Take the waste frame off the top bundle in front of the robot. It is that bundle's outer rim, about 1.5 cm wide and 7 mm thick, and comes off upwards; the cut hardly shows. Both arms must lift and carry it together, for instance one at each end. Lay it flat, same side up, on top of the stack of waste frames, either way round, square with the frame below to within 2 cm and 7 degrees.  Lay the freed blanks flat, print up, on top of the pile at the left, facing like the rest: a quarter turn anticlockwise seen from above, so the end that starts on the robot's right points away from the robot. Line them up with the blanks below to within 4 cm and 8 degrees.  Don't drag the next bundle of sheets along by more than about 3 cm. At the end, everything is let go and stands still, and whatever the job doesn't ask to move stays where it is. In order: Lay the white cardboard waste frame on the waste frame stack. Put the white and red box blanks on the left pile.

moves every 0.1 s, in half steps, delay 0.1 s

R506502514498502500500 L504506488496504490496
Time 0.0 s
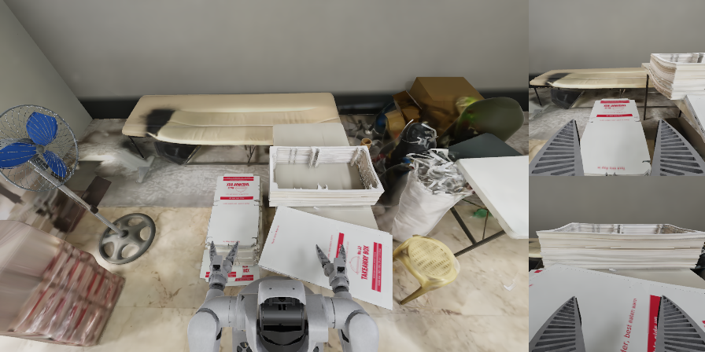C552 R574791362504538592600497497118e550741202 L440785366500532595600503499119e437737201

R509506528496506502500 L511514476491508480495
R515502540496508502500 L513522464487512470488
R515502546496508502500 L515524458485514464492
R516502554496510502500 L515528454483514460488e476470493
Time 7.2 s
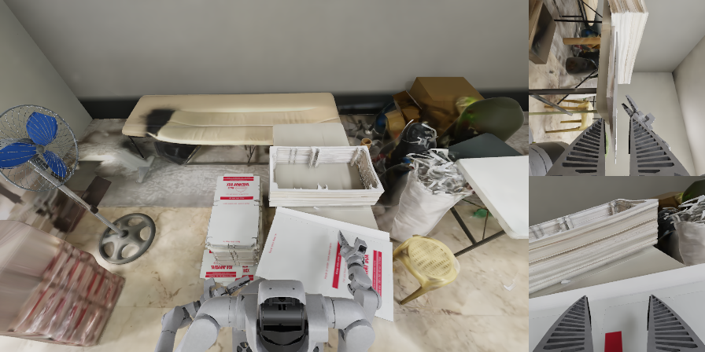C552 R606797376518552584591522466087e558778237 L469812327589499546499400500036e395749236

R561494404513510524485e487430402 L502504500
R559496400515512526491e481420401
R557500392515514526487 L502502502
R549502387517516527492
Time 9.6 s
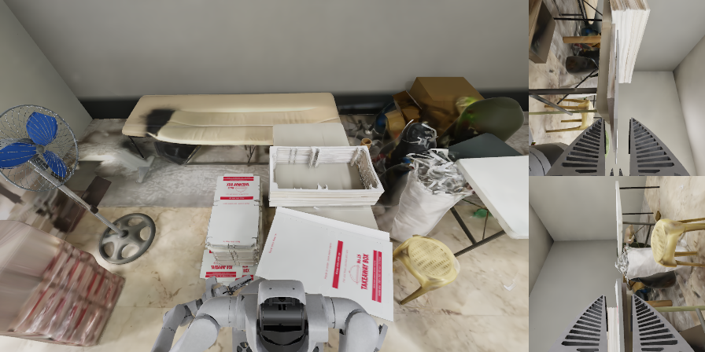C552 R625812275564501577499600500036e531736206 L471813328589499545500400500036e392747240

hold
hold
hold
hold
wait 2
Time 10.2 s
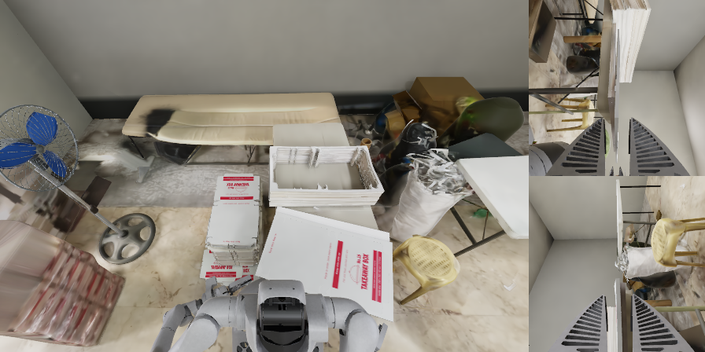C552 R625813275564501577499600500036e534736205 L471813328589500545500400500036e391746240

hold
R512500514 L518500509
R525500529 L534500517
R533500537500500500492e534502485 L543496523502500498492
R535498537500500498492e545500481 L545494525502500498492
R525500535498496498494 L537494521502500500494
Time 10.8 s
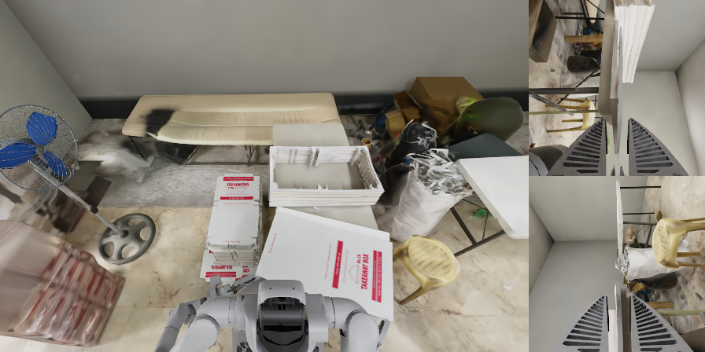C552 R630812280565500576499600500030e536737204 L477815330589500545500400501030e393749240

R519500527 L530492517
R514500516 L520494511
R512498510e522496491 L514494508
R508498504500500500473e520494491 L508494504500502498473
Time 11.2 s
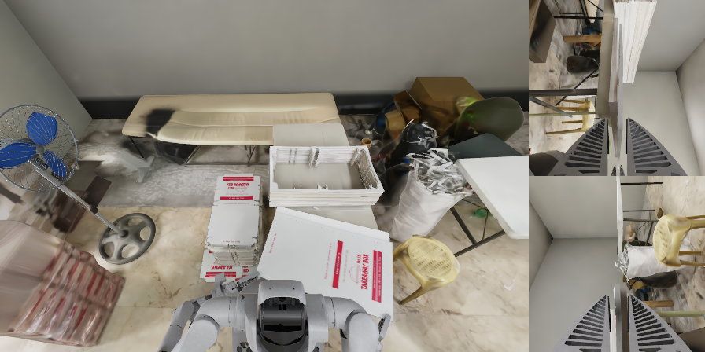C552 R633813285564500577500600500027e541737202 L482814333589501546501400500027e394751240

R500498504500500500473 L506494502500502498473
R500500500500500500492 L504498500502500500492
R500500500500500500493 L502500500502500500494
R500500500500500500493 L502500500500500500494
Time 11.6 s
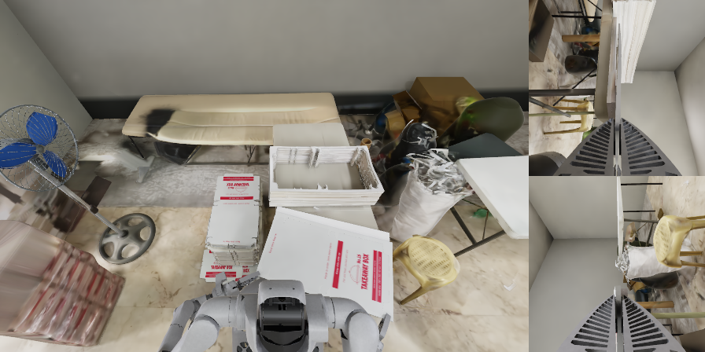C552 R633812285564500577500600500007e543737202 L483814333589500545500400500007e395752241

R500500500500500500493 L502500500500502500494
hold
hold
hold
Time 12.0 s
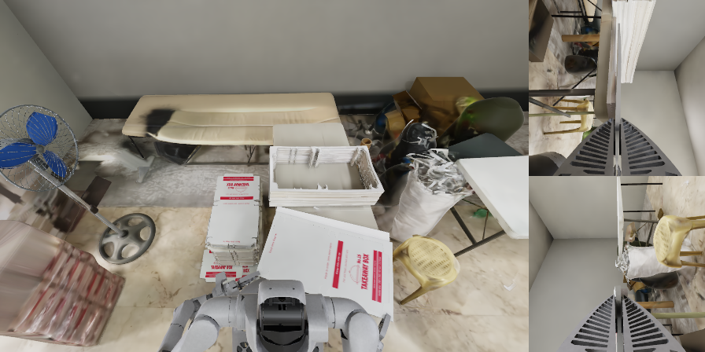C552 R633812285564500577500600500007e543737202 L483814334589500545500400500007e395752240

hold
R502500500500496500493 L495500474500496500494
R502500500500490500493 L487500452500492500494
R500500500500486500493 L484502432500488500494
R500500500500486500493 L482502425498486500494
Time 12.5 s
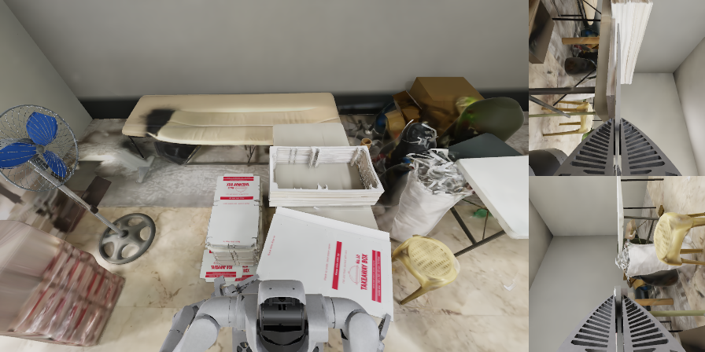C552 R633812285561500579500600500007e545737201 L481813328587499548499400499007e396749236

R500500500500490500493 L488502440498490500494
R498500500500490500493 L488502440498490500494
R498500502500486500493 L486502432500488502494
R498500502498488500493 L488502442500490502494
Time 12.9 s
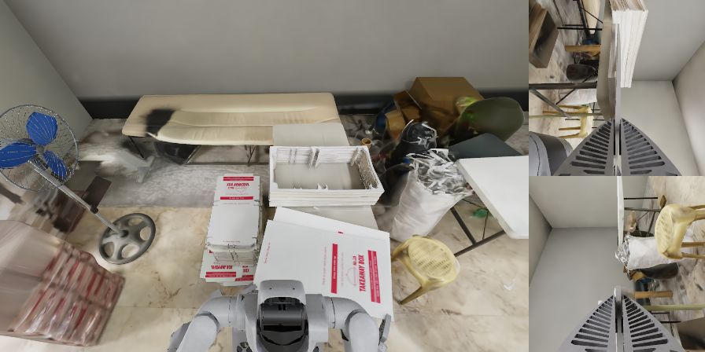C552 R633812285555500583500600500007e550737200 L479813316583499555499400499007e399742225

R496500502498488500493 L488502442498490500494
R494500502500486500493 L486502434500488500494
R494500502500488500493e506510504 L488502442498490500494
R494492504502490500493e496510504 L491492454500492500494
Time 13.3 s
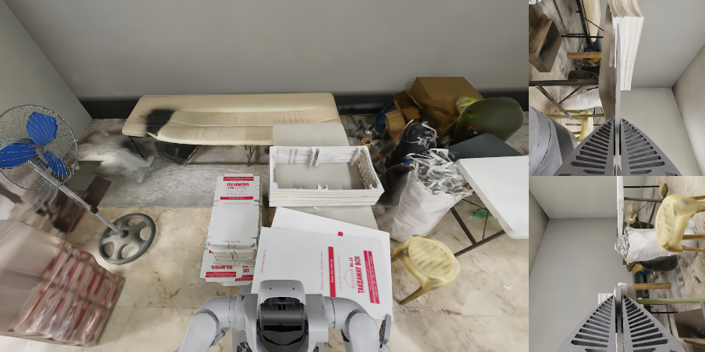C552 R633812285548500588500600500007e554737199 L476813304579499561500400499007e403736218

R494484502504492500493 L493482458504492500494
R496464502506494500493 L495464472506494500494e494462490
R498450502506496498493 L498450490506498500494e484458498
R498424502506498498493e476460489 L500424498506502498493
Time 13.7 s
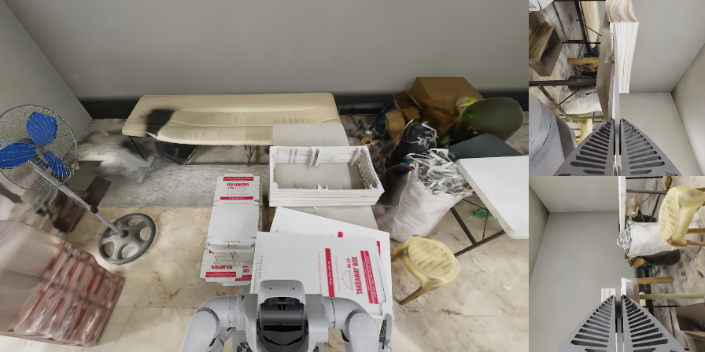C552 R632808285545499590500600502007e554736199 L475809298576498565500400497007e404730214

R500406500e468444487 L502406498
R498440496 L502440496
R500478496 L502478494
L500496498
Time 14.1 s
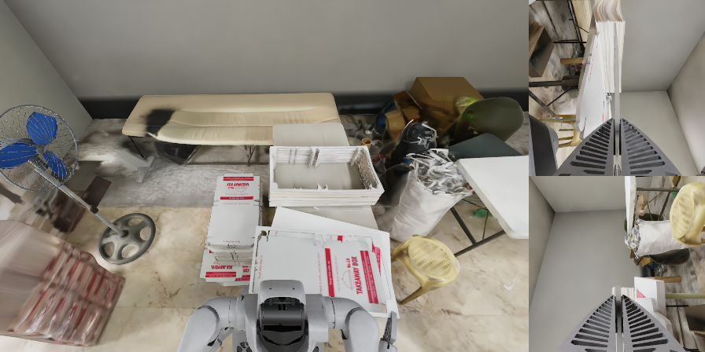C552 R632795286544496590501600504007e550729197 L475797298577496564500400495007e402720212

L500496500
L502496502
L502496502
L500496500
L500496500
R503474520 L503472520
R507450540 L507448540
R510428556 L512426556
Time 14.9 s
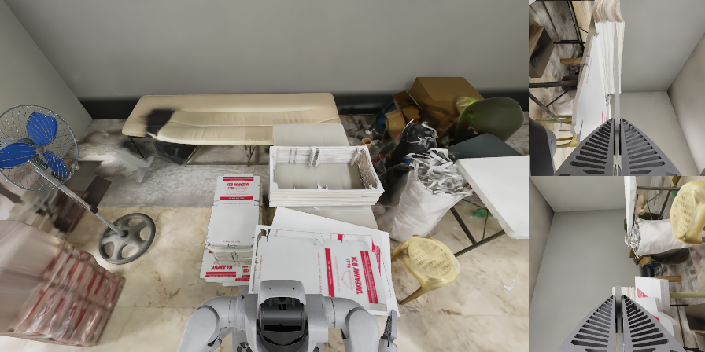C552 R633792289544496590500600504007e550726196 L475794300576497564500400495007e402718212

R512418562 L516418562
R516416572 L518416571
R518420581e518458491 L520418579
R519434593e532480491 L521434589
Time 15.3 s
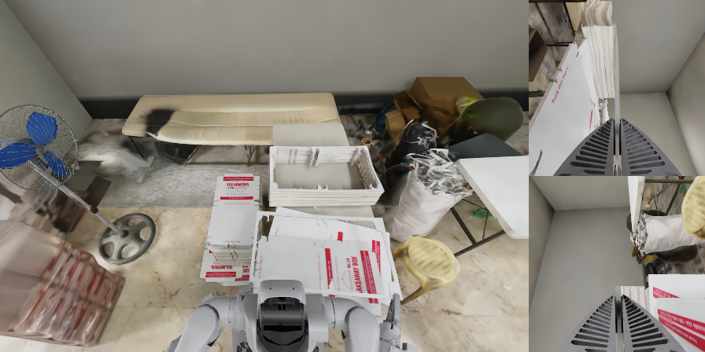C552 R635777303544496590500600504007e549720195 L477778315576497565500400495007e400712213

R521452601 L523450595
R523470611 L523468605504500500494
R525482617 L523480609
R525488619504498500493 L523488611
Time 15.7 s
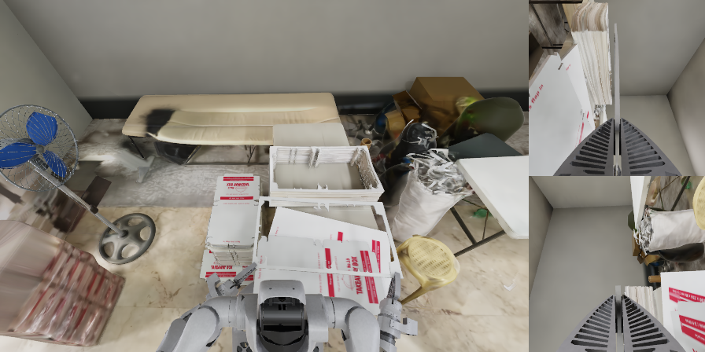C552 R639770323544498590500600503007e555723195 L481771334576497565499400497007e395717219

R523490621 L523490613504500500494
R521492623 L521492615
R521488623 L521492615
R521486623 L521492617504498502494e484574588
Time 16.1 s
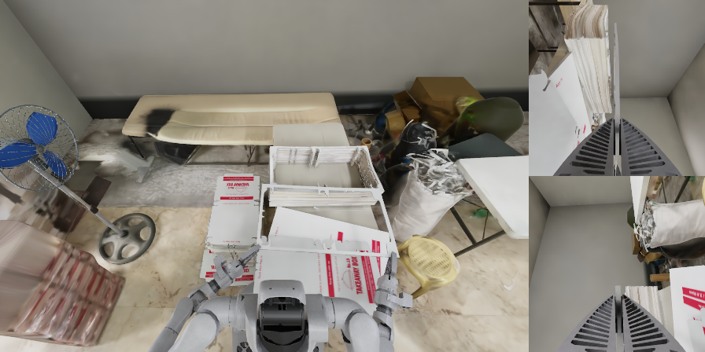C552 R643771346543498590499600503007e565741201 L486771356576497565499400497007e389732233

R520486625502498498493 L519490617e489570592
R518488625 L517488619
R518490625e549594593 L517488619
R518492625502496498493e545588601 L517486621
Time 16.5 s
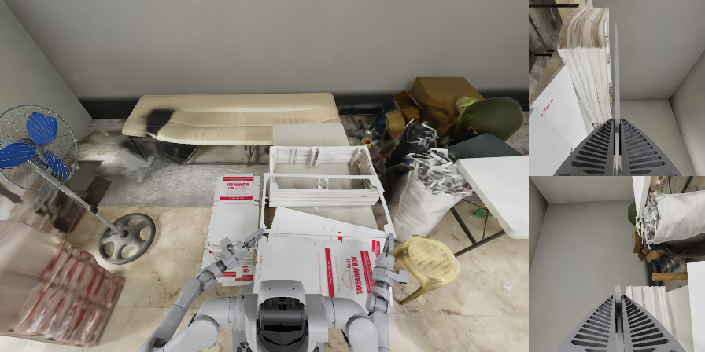C552 R648770369543498590499600502007e576759214 L491772377575498566499400498007e386745252

R518490625 L517484621504498500494
R516488625 L515482622
R516486627 L515480622506496500494
R518486627 L515478622506498502494e529546597
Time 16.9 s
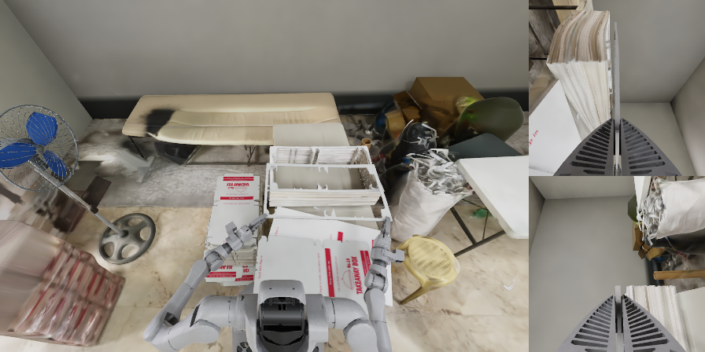C552 R652771393542498591499600502007e585773234 L495773399575498567499400498007e388754272

R518486625 L517478621
R521484623502498498493 L519478621504498498494
R523482623 L519480619
R521484619e513516622 L517480615
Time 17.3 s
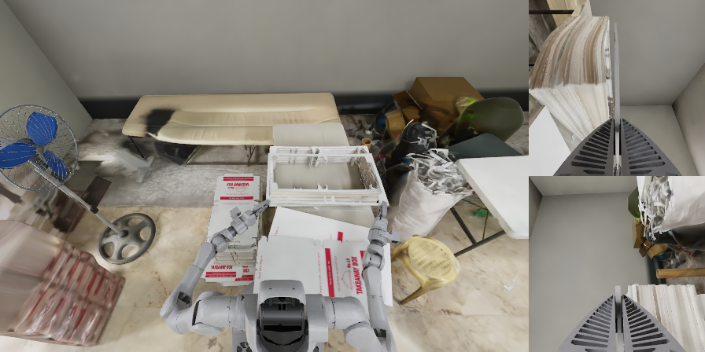C552 R656772416541498591499600502007e591780257 L499774421574498567500400498007e394761291

R519484613502498498493e505510618 L515478608
R515492590 L511486588502498500494
R512500570500498500493 L510494568e533504553
R507508542498498498493 L505504542498498500494
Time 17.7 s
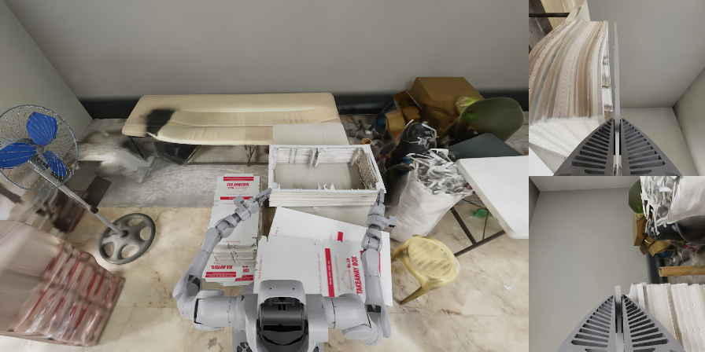C552 R659772436540499592499600502007e593781276 L502773440574498568500400497007e401762307

R505512522496500498493 L501512522
R502508508 L500508510
L500500506
L500496502
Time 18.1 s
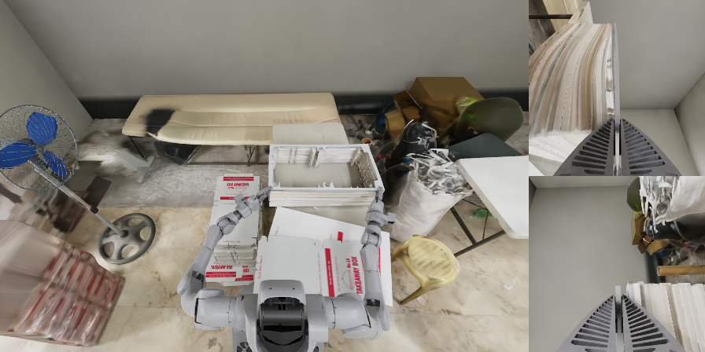C552 R659774440540500592499600500007e594781281 L502775444573499568500400499007e404763310

hold
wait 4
R502496500488500506514 L500492502490500508514
R502490502478500509513 L502488502481500517513
R502476504474500513532 L502478504479500523532
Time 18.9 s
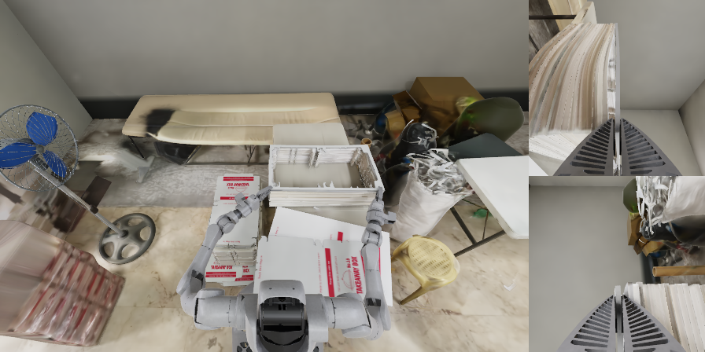C552 R660774440540506591498600494012e595780282 L503775444573505568504400504012e403761311

R504472506472500515523 L502474506479500523523
R504472508472500515529 L502474508479500525529
R504472510472500513519 L504476510479500525519
R500476504476500511514 L502480504481500521514
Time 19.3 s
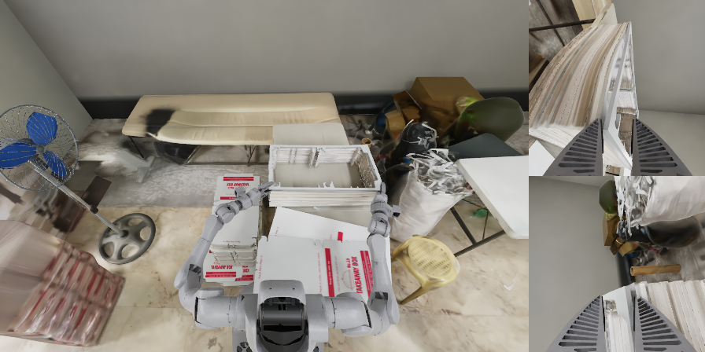C552 R660772441538530587488595472049e603774287 L503773445570529565521404520049e401756316

R496482500480498509506 L496484500485500518507
R487488480490498506500 L480490483492500510500
R479492461 L467494469
R472500445 L455502459
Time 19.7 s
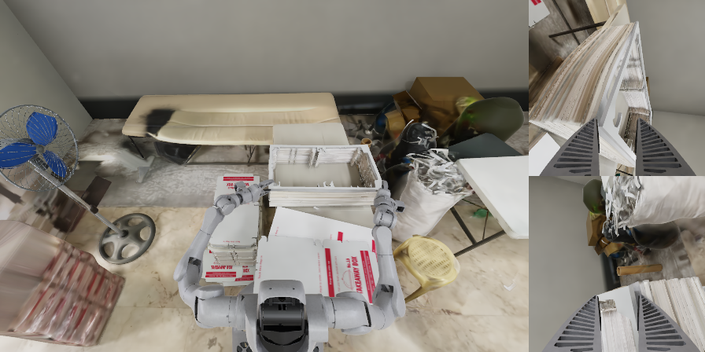C552 R659769439536542583484591462058e608769291 L501769443567541562530409527058e400751319

R470506441e516498434 L453510453e453478451
R475500451502500500500e518494436 L461506459500500498500e457476453
R483492462506500498500 L465498471504498496500
R489496480 L483502481
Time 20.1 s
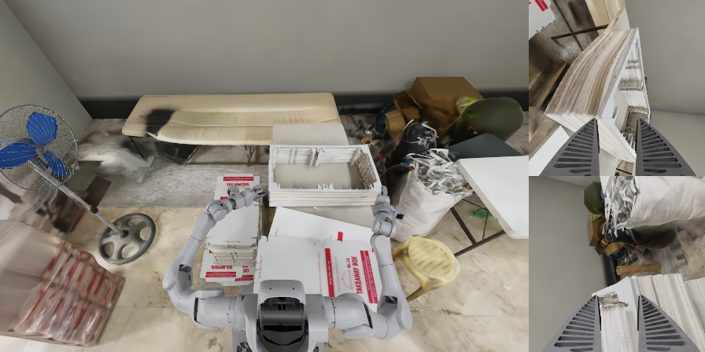C552 R655768429537540584484592463058e610770281 L493767436567539563529408526058e393748311

R492504492 L496510488
L500504494
hold
hold
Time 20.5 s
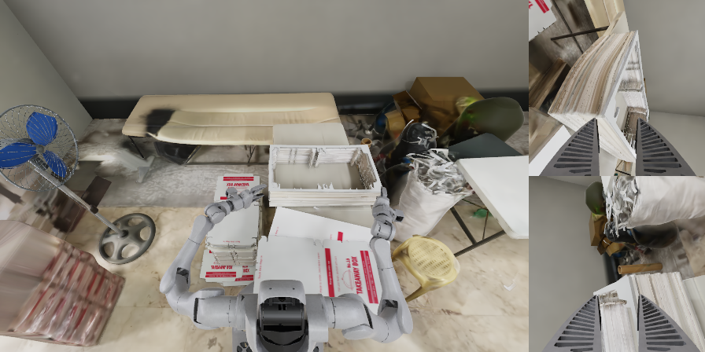C552 R654768427537539584484592464058e610771278 L491768435567538563528408526058e391748308

hold
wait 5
R506496486500500500506 L477512475502508496500
R511490472502500498506 L455520449504518492500
R509494462502500498511 L434544430504522492493
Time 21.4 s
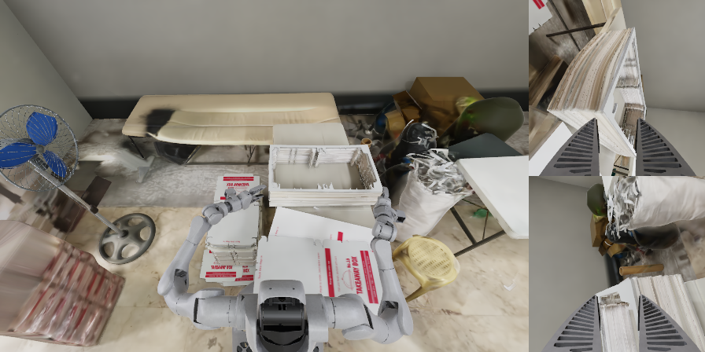C552 R656766425538538585484593466061e610770276 L489767431571535561527406522058e389747305

R509498458502500500508e509492452 L426548422506524490493
R511496454502500500512e510488446 L430552416504524488491
R515494450500502498509 L434554412504522490500
R513494450502502498512 L447550408504522490500e499510474
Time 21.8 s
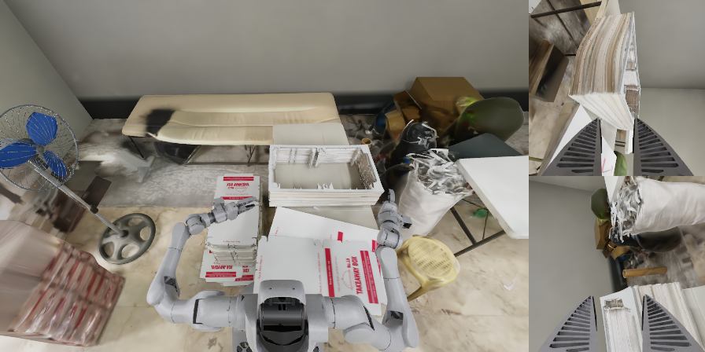C552 R659762417539535585485594468074e610770268 L476774416583525550522403513048e385743297

R511496450502500498509 L457550403502522490500
R513496450502500498512 L473548399500520488500
R511496450502500500509e493492448 L483546397500518488500
R511496450502500500512e493490448 L495546396500516488500e499512466
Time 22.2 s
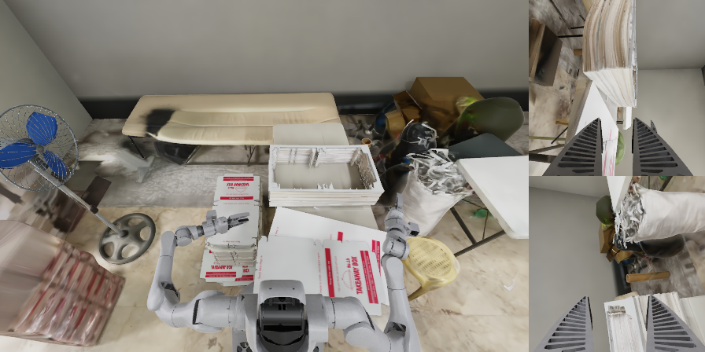C552 R664759406541532585486595472087e608770259 L468782396591519537518402506047e385746292

R513496450500500498509 L503544394500516488500e489488466
R513496452502500498512 L501546390500516492500
R513494452502500500508 L503546392500516492500
R511496454502500500511 L507542392500516490500e493488470
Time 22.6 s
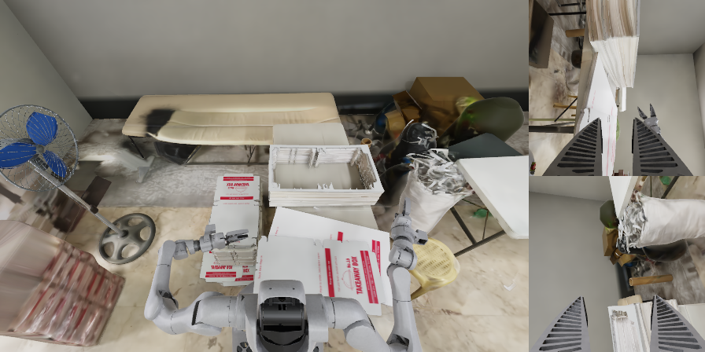C552 R668756396543529586487596474101e606769249 L468791376596512527511401503047e384746285

R511494456502500498508 L507538394500516490500e487474478
R509496462502500500509 L503544394500516494500
R507498468502500500506 L503544394500514494500
R505498476500500500506 L505544394500514492500
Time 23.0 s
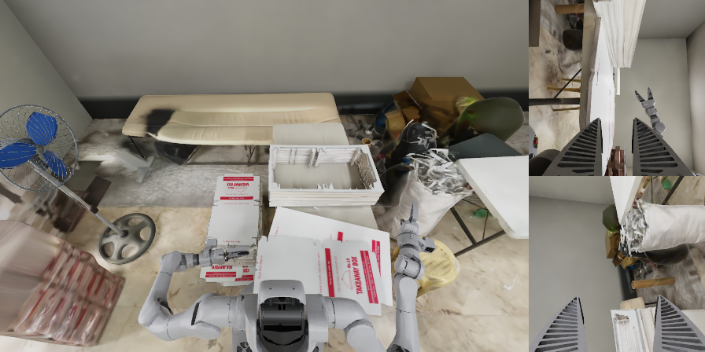C552 R671753388544527586488596476112e603768243 L469798355599505516505400501047e383744281

R503498480 L505546392500516492500e494482502
R500500488500500500500 L507546410502512494493e498490508
R498504492 L504552430504508498493
R498502494 L509546452502504500492
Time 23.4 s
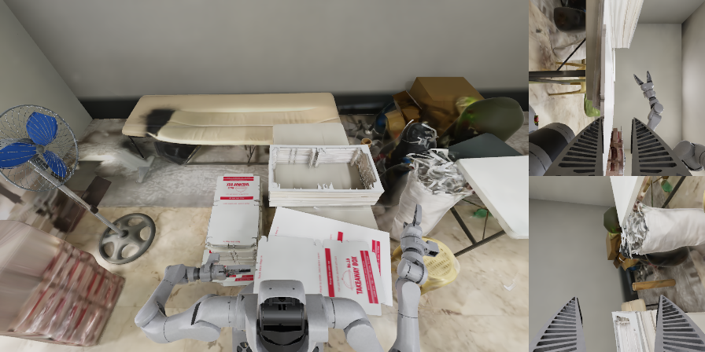C552 R672752384545526585488596477115e601768240 L471807335600499507499400501042e382742280

R498498492 L503534482
R496500496 L502518494
R496502500 L502508498
R496502504
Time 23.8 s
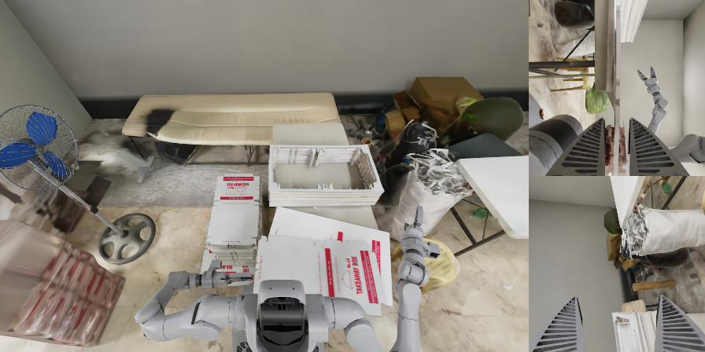C552 R673752383545526585488597477115e601768239 L473813330600500505500400500036e382742282

R496502504
R496502502
R496502502
R496502502
hold
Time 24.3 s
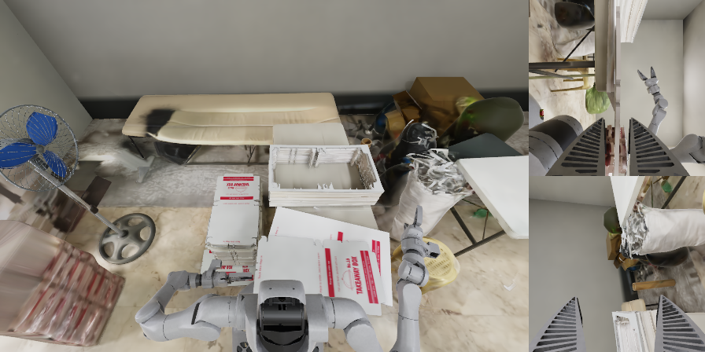C552 R672752383545526586488597477115e601768239 L472813330600500505500400499036e382743282

hold
L520500499
L542500499
L564496500500498498495
L574496498498498498495
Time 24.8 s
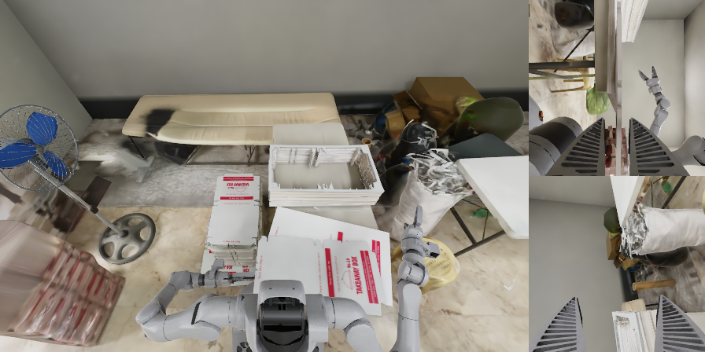C552 R672752383545526586488597477115e601768239 L478814331600500506500400499035e383744281

L576496496498498498494
L572496498
L558496498
L546494497
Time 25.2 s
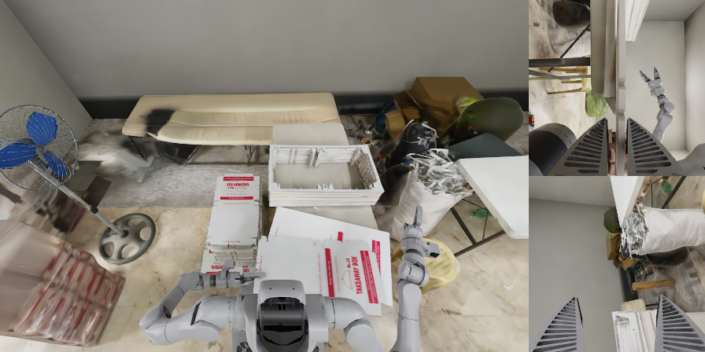C552 R672752383545526586488597477115e601768239 L492814331600500507500400499028e385748278

L530494497
L520494497
L512498498500500500472
L506498498498500500472
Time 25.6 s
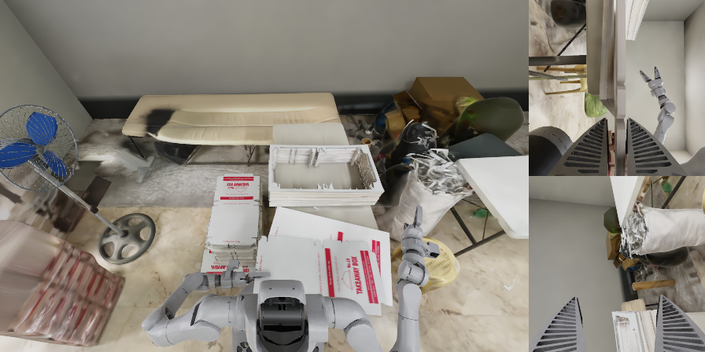C552 R672752383545526586488596477115e601768239 L497813331600500507500400499020e386750277

L502496498498500500488
L502496498500500498490
L502496498500500498491
L502496498500500498491
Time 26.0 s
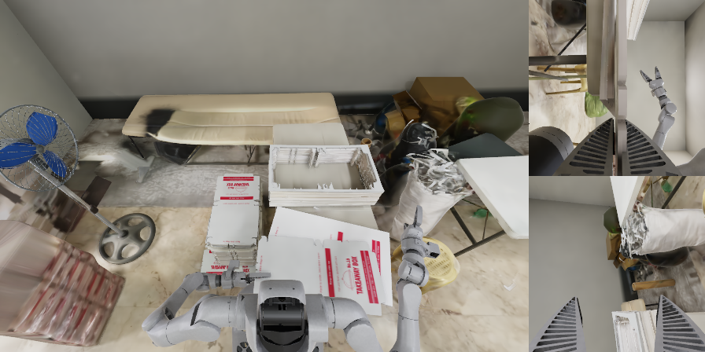C552 R672752383545526586488596477115e601768239 L497814330600500508500400499009e386751277

L500496498500500500491
hold
hold
hold
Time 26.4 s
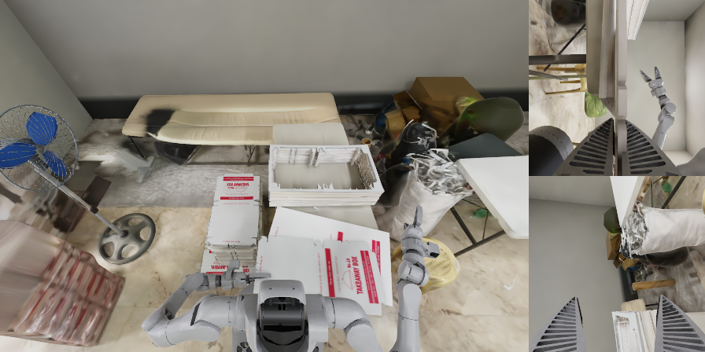C552 R672752383545526586488596477115e601768239 L497813330600500508500400500009e386750277

hold
L498484500500500496491
L496468502500500492491
L494446502500500488491
L492428502500498484491
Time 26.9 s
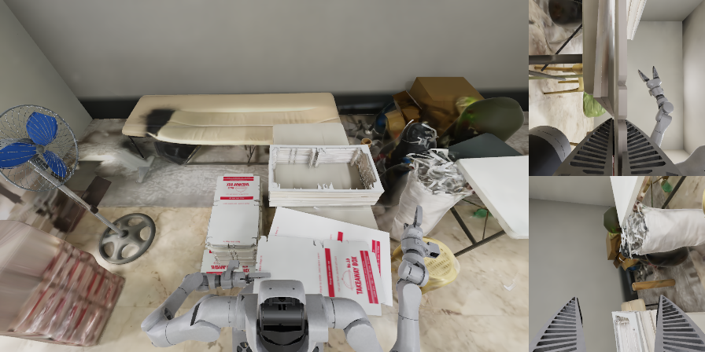C552 R672752383545526586488596477115e601768239 L497811330600498507498400499010e385749276

L486412502501494482490
L482396501501490478490
L478402497501490480490
L478414491501490482490
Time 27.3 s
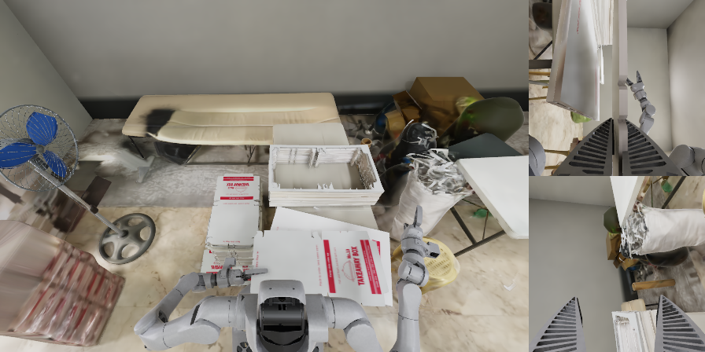C552 R672752383545526586488596477115e601768239 L493796331599489512489401497010e382744273

L482430493500490484490e495480462
L486438496498492484490e499490464
L492460496498496490490
L498474498498498492490
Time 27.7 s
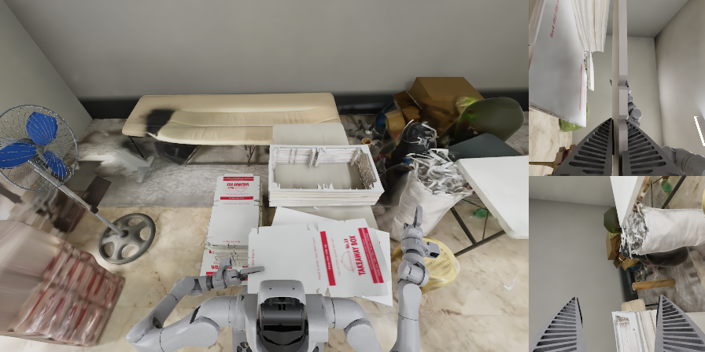C552 R672752383545526586488596477115e601768239 L490785331597482517483402496011e381739267

L500484500
L500482502
L498482504
L498482504
